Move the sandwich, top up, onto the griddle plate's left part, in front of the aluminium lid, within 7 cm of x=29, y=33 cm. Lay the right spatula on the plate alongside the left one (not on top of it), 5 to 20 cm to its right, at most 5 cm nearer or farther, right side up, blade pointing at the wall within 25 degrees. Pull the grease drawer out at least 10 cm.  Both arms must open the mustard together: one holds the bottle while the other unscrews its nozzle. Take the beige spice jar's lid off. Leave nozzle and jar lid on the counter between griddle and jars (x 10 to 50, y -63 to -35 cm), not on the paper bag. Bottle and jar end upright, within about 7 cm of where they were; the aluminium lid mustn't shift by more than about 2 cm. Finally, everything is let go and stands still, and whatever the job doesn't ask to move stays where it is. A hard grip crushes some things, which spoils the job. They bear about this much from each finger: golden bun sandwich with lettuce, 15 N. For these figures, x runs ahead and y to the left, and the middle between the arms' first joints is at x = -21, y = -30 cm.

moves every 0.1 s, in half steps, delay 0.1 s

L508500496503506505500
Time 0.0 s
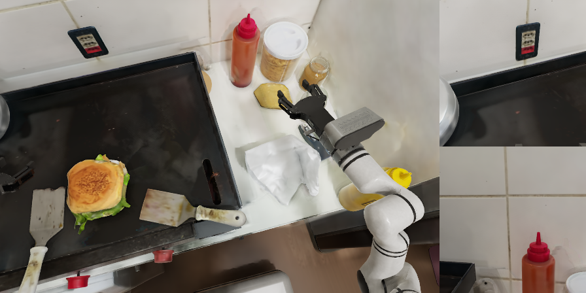C570 R543647343458525587590499544062e588668238 L392649295509560580599500489062e415626194

L513502493506514508500
L525504487510524516492
L533508481514532521492
L541508477516538524489
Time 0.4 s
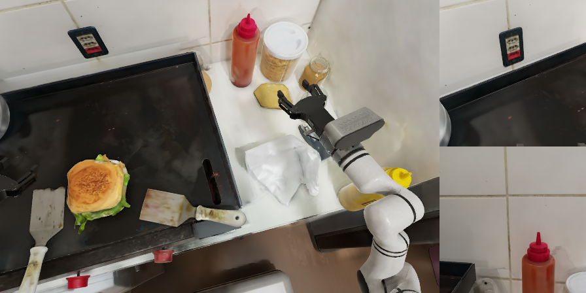C570 R543647343458525587590499544062e588668238 L396649293516555582595515472055e415628192

L539510477514536521493
L539508477514536521490
L539510477514536523493
L538508478516536522490
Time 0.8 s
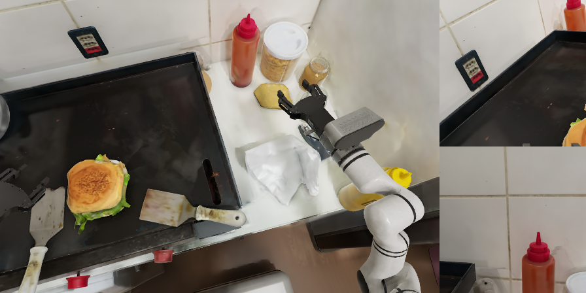C570 R543647343458525587590499544062e588668238 L405650288529550582579536450043e416631190

L540506479516538522493
L541508477514538521490
L540504479514536523493
L538502478516536524490
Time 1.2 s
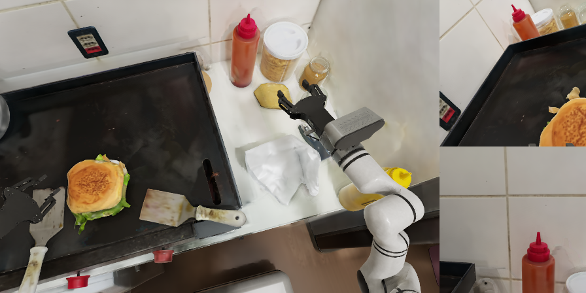C570 R543647343458525587590499544062e588668238 L413652284543547577554556437031e416631191

L538502478516538524493
L538504478514538523490
L540502479516538524493
L540500479516538524490
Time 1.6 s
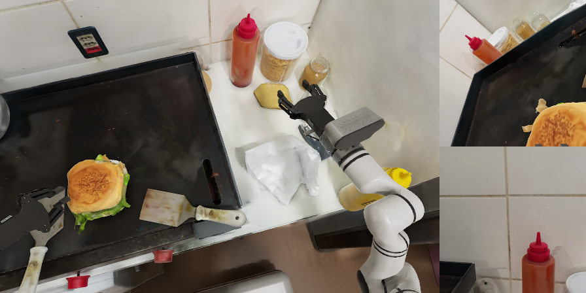C570 R543647343458525587590499544062e588668238 L421653279555548569522571433018e415628193

L540502479515538526493
L538502480515538526492
L538504478515538526500
L543508478516538524491
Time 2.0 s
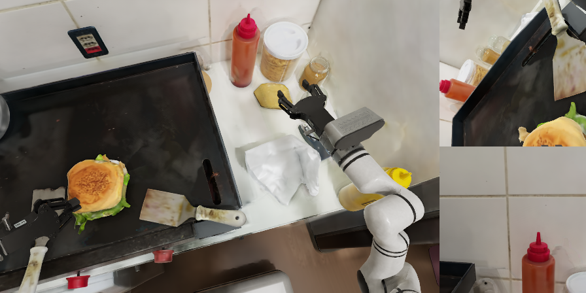C570 R543647343458525587590499544062e588668238 L429654274563551558489580441006e416627196

L550516476515538526494
L563534472515536526500
L573546468516536524500
L568548469511532518500e510538476
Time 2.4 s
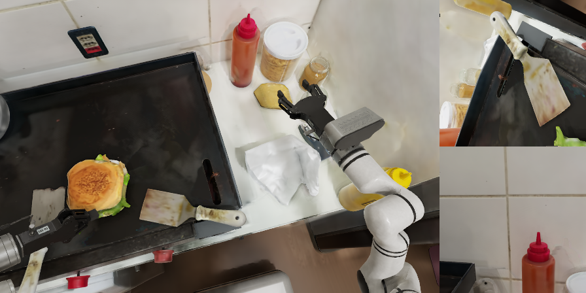C570 R543647343458525587590499544062e588668238 L441659269567558547459581458000e417631195

L560542475510526516500e507528477
L538528485507516511500
L526518491505510506500
L511508497
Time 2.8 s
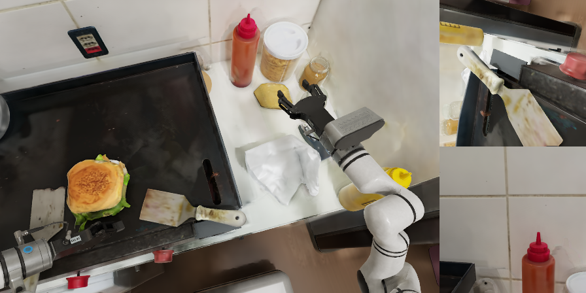C570 R543647343458525587590499544062e588668238 L450665265568561541448579468000e418636192

L503504499
hold
hold
L498530506
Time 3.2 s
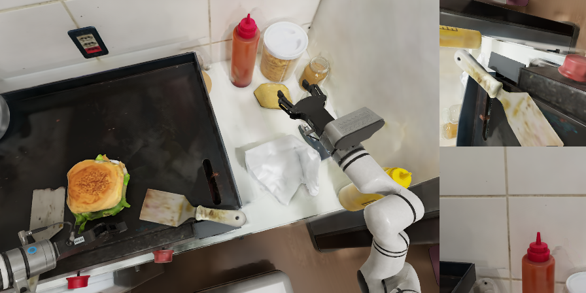C570 R543647343458525587590499544062e588668238 L450666265568561541447579469000e419637193

L494558513
L489552522
L487534529
L488512546500496500500
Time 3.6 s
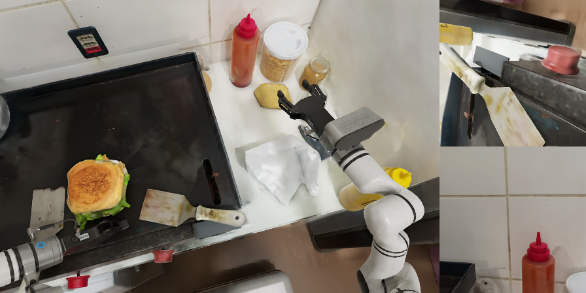C570 R543647343458525587590499544062e588668238 L447675269568562541447579469000e420638195

L490502558498492499500
L495496568503492499500
L499496571503492497500
L499498575504486495500
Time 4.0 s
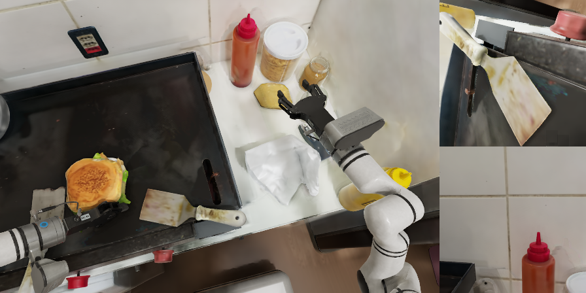C570 R543647343458525587590499544062e588668238 L446676281566561544450579466000e421635203

L501498578504484495500
L501498549503490497500
L497498549499484502500
L490500564496474505500
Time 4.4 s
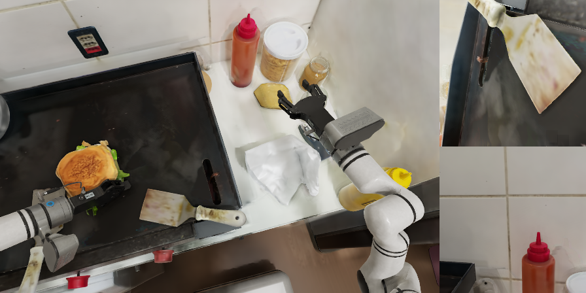C570 R543647343458525587590499544062e588668238 L445676293561559552456580460000e423635208

L495500549501482504500
L493498544501480503500
L481502553497470501500
L473500559501466504500
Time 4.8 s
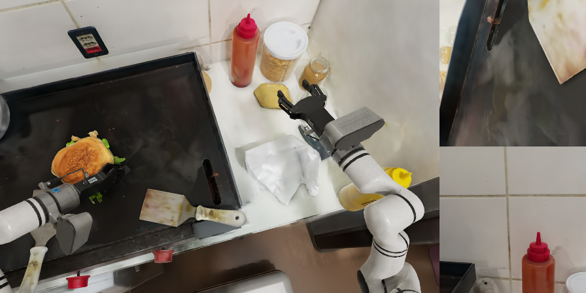C570 R543647343458525587590499544062e588668238 L442676305549561562463579451000e425637208

L472500556501466503500
L483500533502480501500
L484500524502482501500
L476500528500478500500
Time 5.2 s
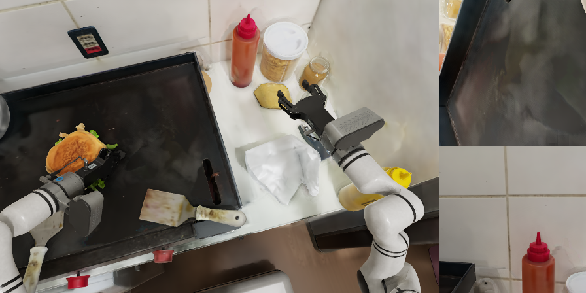C570 R543647343458525587590499544062e588668238 L437676313536562570473579445000e427640208

L476500528501480503500
L486500517501488503500
L489498513501490503500
L485500514500488500500
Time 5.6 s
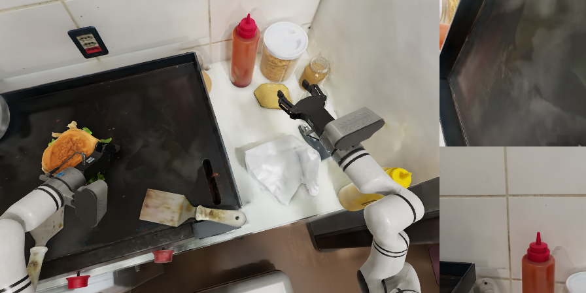C570 R543647343458525587590499544062e588668238 L434676317527562574479579442000e428641208

L488500513500490500500
L490500512500492500500
L490498512501492503500
L488498511501490503500
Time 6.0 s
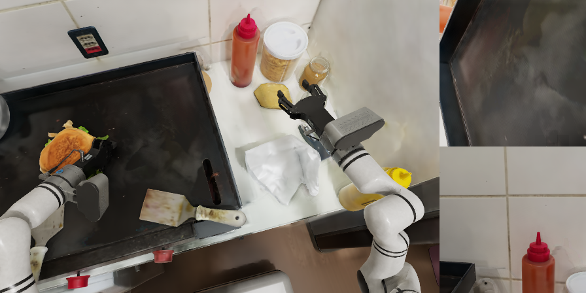C570 R543647343458525587590499544062e588668238 L431676319522562575483579441000e428642209

L490498512500492500500
L493500508
L496500505
hold
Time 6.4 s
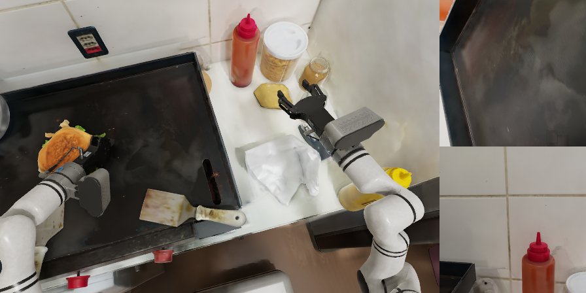C570 R543647343458525587590499544062e588668238 L430676320520562576485579440000e429642209

hold
hold
L477498514502486501500
L454498525502474501500
L447500527499472502500
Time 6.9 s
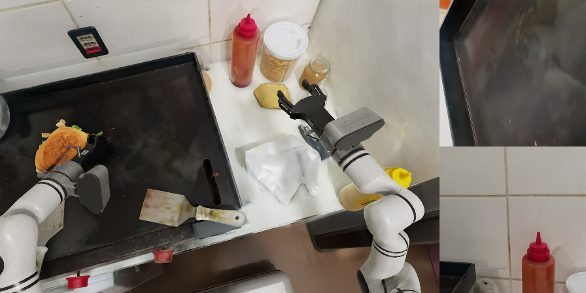C570 R543647343458525587590499544062e588668238 L425676323512561578491579439000e429642210

L453500523499476502500
L465498518499482502500
L471500512500486500500
L474500509500488500500
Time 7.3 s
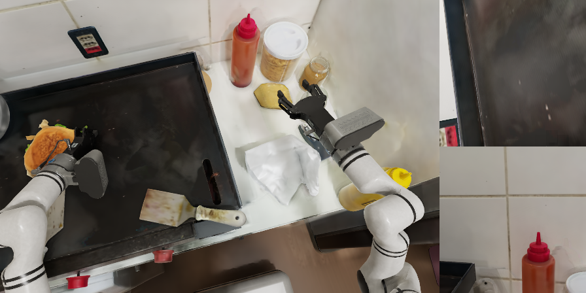C570 R543647343458525587590499544062e588668238 L416675327500562579500579438000e430641213

L477502507500488500500
L483500507500490500500
L488500505500494500500
L486500504500494500500
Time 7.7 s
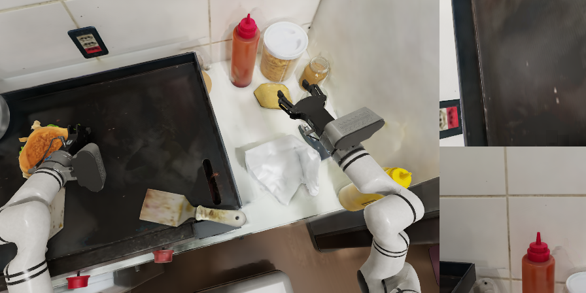C570 R543647343458525587590499544062e588668238 L412675328494562579504579438000e431641214

L484502503500492500500
L486502504500492500500
L491502503
hold
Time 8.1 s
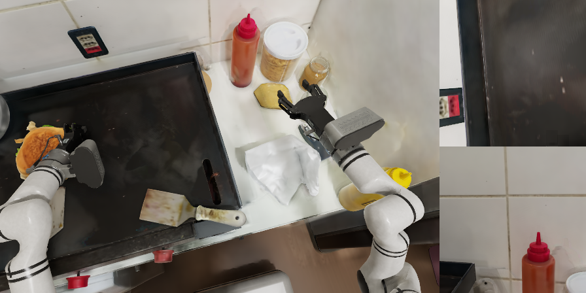C570 R543647343458525587590499544062e588668238 L409675329491562578507579439000e431640215

hold
hold
hold
L476498503500490500500
L453498508500480500500
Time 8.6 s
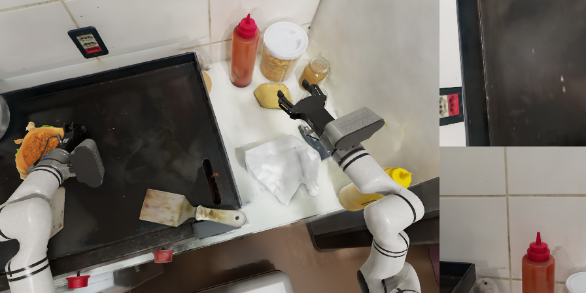C570 R543647343458525587590499544062e588668238 L408675329489562578510579439000e431640216

L436500509499474502500
L434500509499472502500
L432498504501470503500
L429498501503468503500
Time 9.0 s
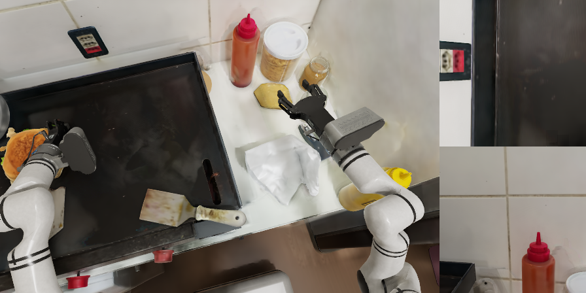C570 R543647343458525587590499544062e588668238 L393675330472561574522579443000e433638219

L460500502502480501500
L461502496503482503500
L442500490507472504500
L459504491505482504500
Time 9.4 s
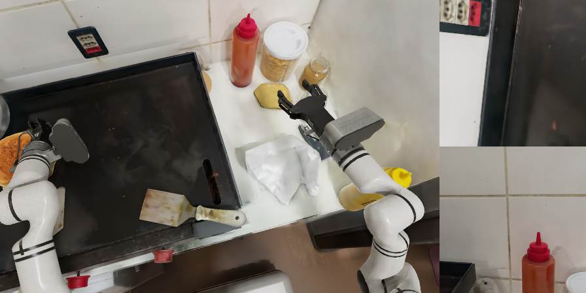C570 R543647343458525587590499544062e588668238 L381674329457557570531582452000e434637221

L466504483501486503500
L448502471504480501500e485492489
L456504474501484503500e481490488
L453504464497492501500
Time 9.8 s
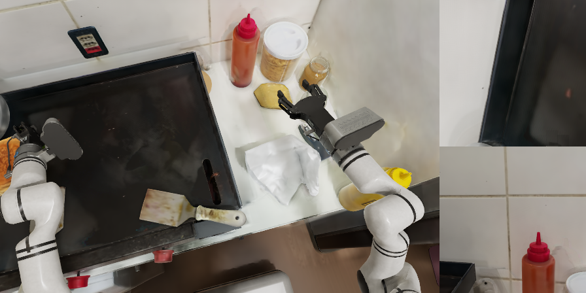C570 R543647343458525587590499544062e588668238 L374674326449555566535583457000e432636220

L447502454496496499500
L458502462
L460502460498496499500
L456502455497498497500
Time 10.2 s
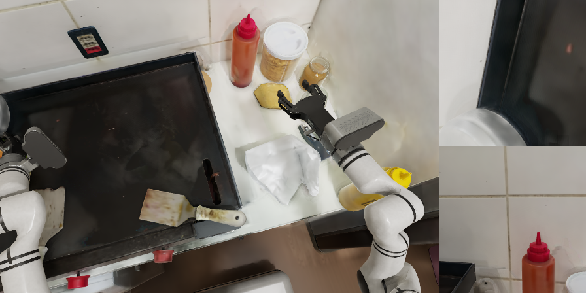C570 R543647343458525587590499544062e588668238 L366674319448556564536583456000e428635216

L460502460e475488473
L459500462
L461500463
L456502459500496500500
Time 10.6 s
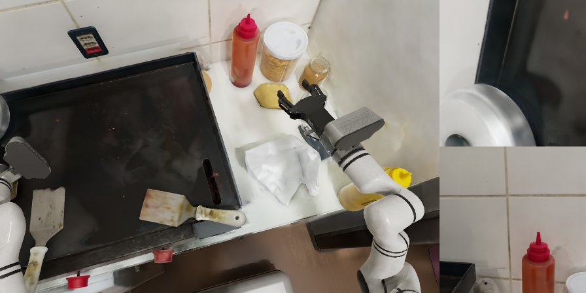C570 R543647343458525587590499544062e588668238 L358674311448558563537582455000e425634211

L476502476
L481502479
L483502480
L479502479499498502500
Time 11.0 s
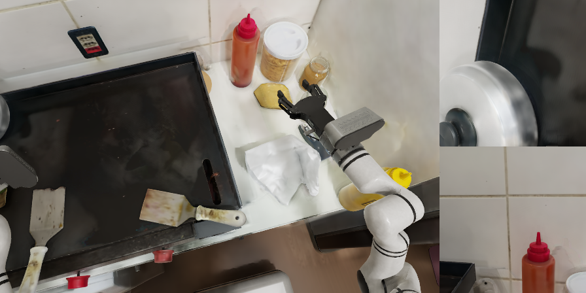C570 R543647343458525587590499544062e588668238 L353674307448558563537582456000e423633208

L483502482
L486502485
L487502488
L487502488
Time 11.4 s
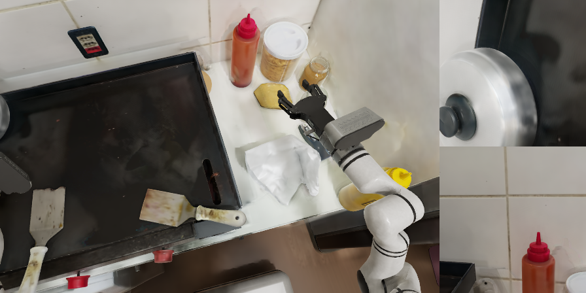C570 R543647343458525587590499544062e588668238 L351674305447557563537582456000e422633206

L488502486500498500500
L489502488
L494502492
L497502495
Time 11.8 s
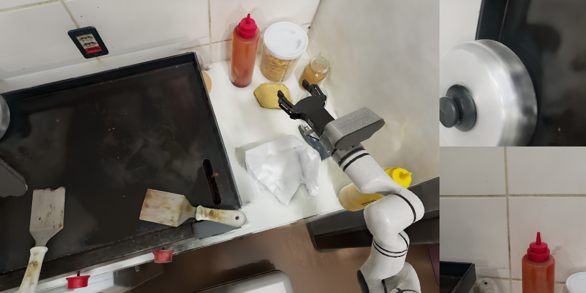C570 R543647343458525587590499544062e588668238 L349674303447557562537582456000e421633205

hold
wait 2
L510492507
L520482517
L544460535501496498500
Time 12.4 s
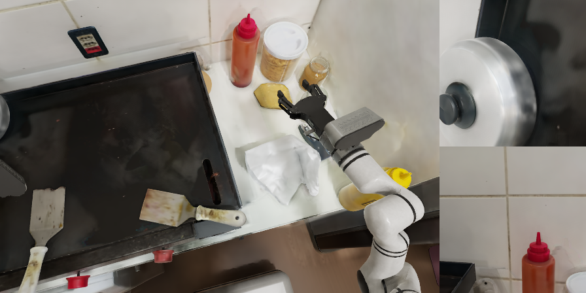C570 R543647343458525587590499544062e588668238 L350673303446557562538582456000e422632207

L563442547504490495500
L579426554506480487500
L586424548506468481500
L594426540506464481514
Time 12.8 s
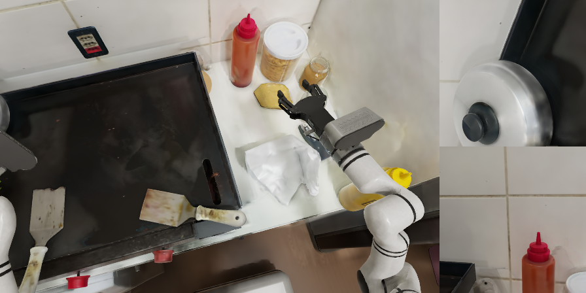C570 R543647343458525587590499544062e588668238 L362660310441561553553579468000e426627217

L600438529505464478505
L606462508505464478506e546438561
L611474493507462477500e543448545
L609486473505462477509
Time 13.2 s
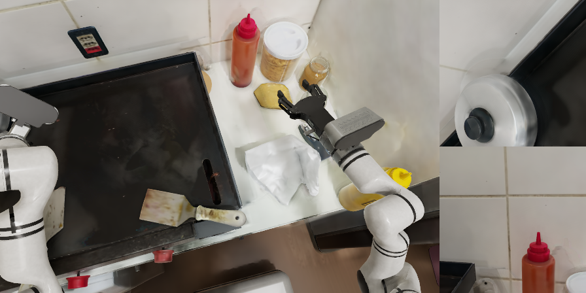C570 R543647343458525587590499544062e588668238 L383652311439569538572569491007e436616231

L614492471505460478506
L619500468505460477510
L621500469505462477507e552460529
L618502466503462476511e549456524
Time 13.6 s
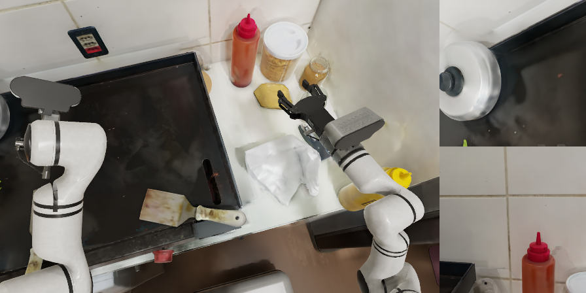C570 R543647343458525587590499544062e588668238 L406652304442578522581555520019e447610238

L611496466505460477507
L613496466505460477511
L618500466505462477507
L616500463505460477511
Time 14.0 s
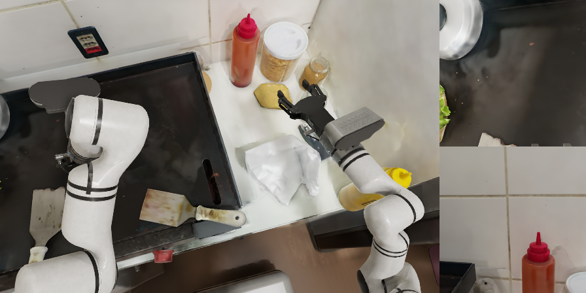C570 R543647343458525587590499544062e588668238 L428651296452587510579538549032e458603242

L616502463506460475507
L614500463506462475511
L613500462503462476507
L614500463505462477511
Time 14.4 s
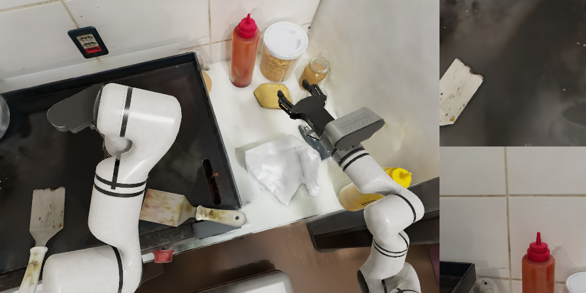C570 R543647343458525587590499544062e588668238 L451652288467595501564521574045e465599244

L614502463505462477507e493474496
L608498463505462477510
L605494466507462477507
L603502465507466477508
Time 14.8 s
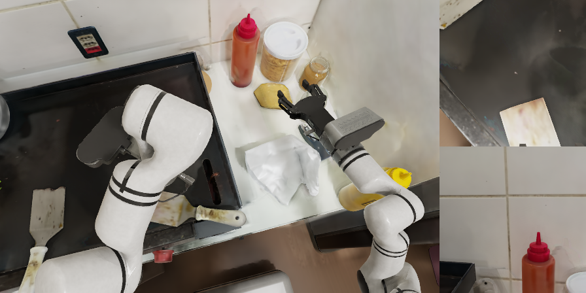C570 R543647343458525587590499544062e588668238 L475652280485599498539508592057e465597243

L599512464507468479505
L581522469503476484500
L567528473502484488500
L546522481500490492500e490512499
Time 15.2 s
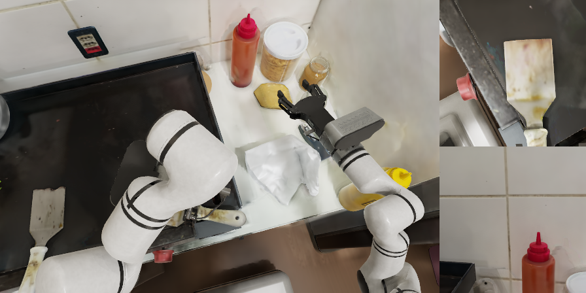C570 R543647343458525587590499544062e588668238 L492655274498600500518501598061e463600244

L529516488502496494500e484496497
L511504499
hold
hold
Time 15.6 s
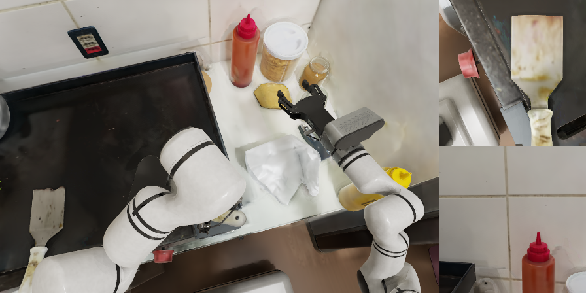C570 R543647343458525587590499544062e588668238 L495657272500600501517499599061e462602243

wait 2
L502528501
L502556501
L501564498497500501491
L501556498498500499491e480516496
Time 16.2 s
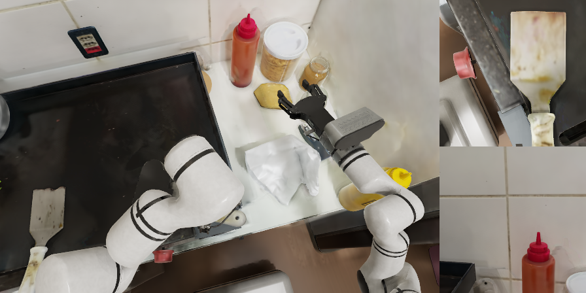C570 R543647343458525587590499544062e588668238 L495666273500600501516499599058e460605243

L503548499498500499490e478506495
L499538502500500500494
L500520500500500500461
L503508499500500500463
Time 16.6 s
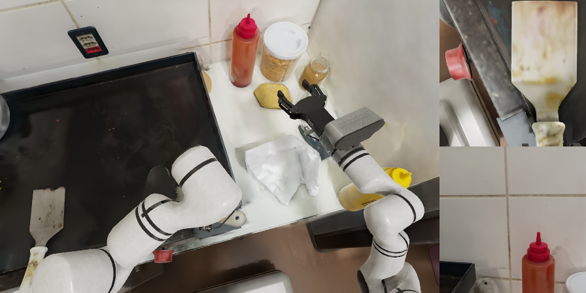C570 R543647343458525587590499544062e588668238 L495673272500600500516500599035e457608243

L503502499500500500477
L503500499501500498484
L503500499501500498484
L502500501500500500484
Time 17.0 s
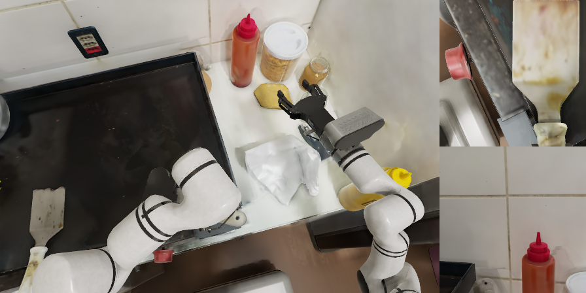C570 R543647343458525587590499544062e588668238 L495673272500600500516500599029e457608243

L502480501
L502460501
L497450501
L497448501e499446496
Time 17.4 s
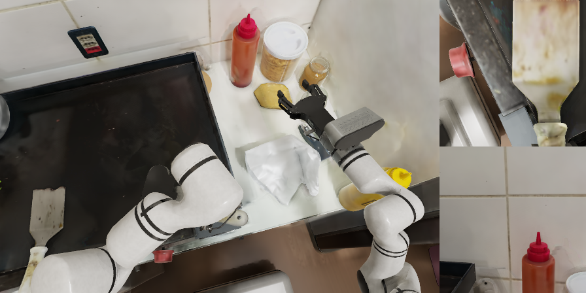C570 R543647343458525587590499544062e588668238 L496668272500600500516500599029e458605243

L497468501e495458494
L498484508
L497496503
hold
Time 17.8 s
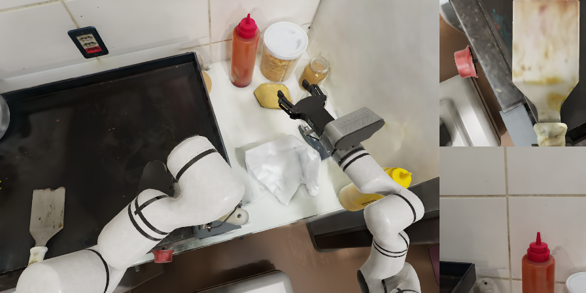C570 R543647343458525587590499544062e588667239 L496664272500600500516500599029e458600242

hold
R507496498492502500500 L492498498500504500490
R512492495484506499500 L485498495500508500490
R521478494472512495500 L467500492500516500490
R528474490460514494500e522406629 L454500488500522500490
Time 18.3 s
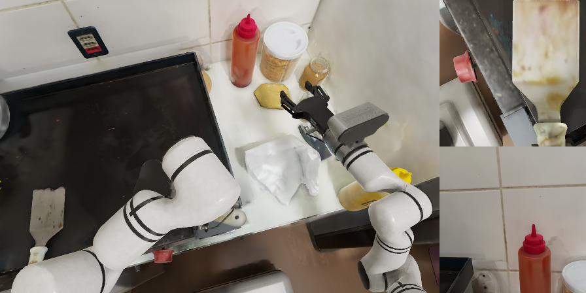C570 R546648342462538584592505539062e589660248 L493664271500600500524500597029e454599241

R532462491459514491500e519378632 L440500483500526500490e439484473
R542462494459516489500 L435498482500530500490e435480467
R537462489459518491500 L429494486502530501490
R534466486460518494500 L430498484502530501490
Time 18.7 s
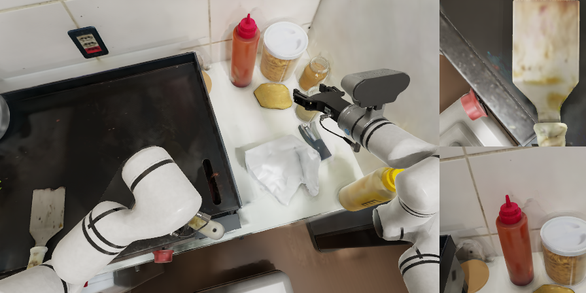C570 R554643339475566571596511524062e589639269 L481663268500600500546500589029e444598236

R533470481463522497500 L430500482500528500490
R534474477467526498500e502404528 L431500480500528500490
R536478473471530499500e539406516 L433500481500530500490e451484455
R541482471475534499500 L431500480499530502490e454480454
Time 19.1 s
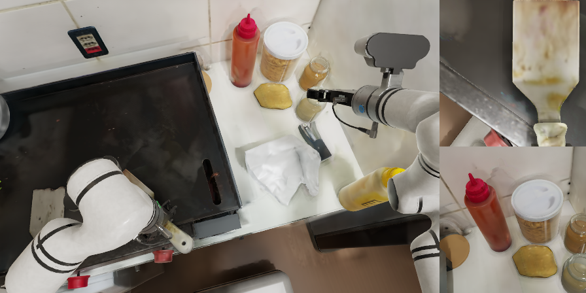C570 R560639334487583555599514502062e589618276 L468664264501600500567500574029e434598229

R546486466482538498500 L430496484502528501490
R542488461485540500500 L432498483500528500490
R543492457487542500500 L433498481500528500490
R544494455492546500500 L433498481500528500490
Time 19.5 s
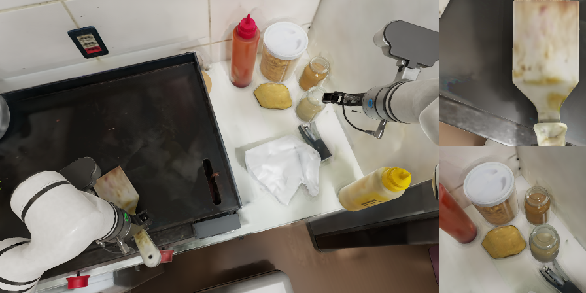C570 R568638326502589545594513469062e597604276 L454663261501600500583499556029e426596220

R542496452494548498500 L431500480499528502490e471486453
R540496452494546498500 L431500480499528502490e473484452
R538496451494546500500 L432496483502526501490
R538498451494548500500 L432498483500526500490
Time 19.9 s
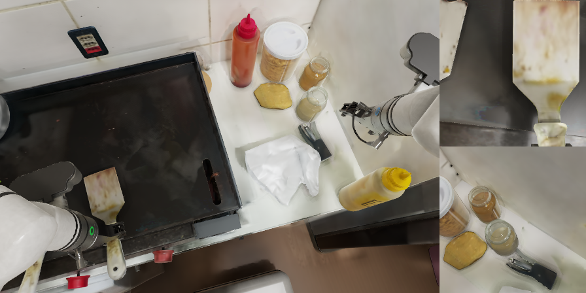C570 R577639315518592536576511436062e602593273 L441663257500600500594500534029e420595212

R538498451494548500500 L435502482500526500490
R538498451494546500500 L438506483500524500490
R538498451492548500500 L456516488500516500490
R536498451492548500500 L471524493500508500490
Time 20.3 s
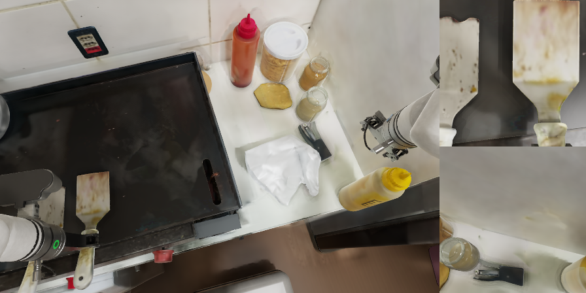C570 R585640304529593522548506413062e604585270 L429664254500600500599500516029e417595206

R534498452494546500500 L487530496
R534500452494546500500 L494534498e493508489
R530500459494540500500 L501530498
R525500468496532501500 L500522500
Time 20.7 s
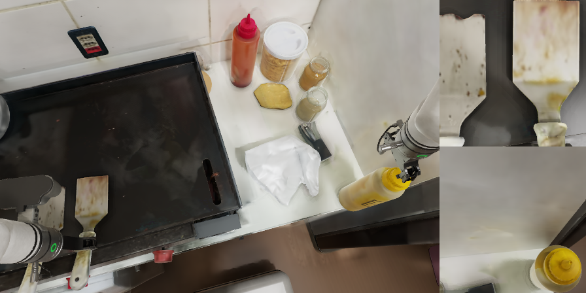C570 R592640295534594507517501401062e606581267 L428671253500600500599500514029e416597203

R515500478497520501500 L500516500
R511500487498512499500 L501512498
R506500494498506499500e502480488 L500506500500500500524
Re502482488 L500502500500500500524
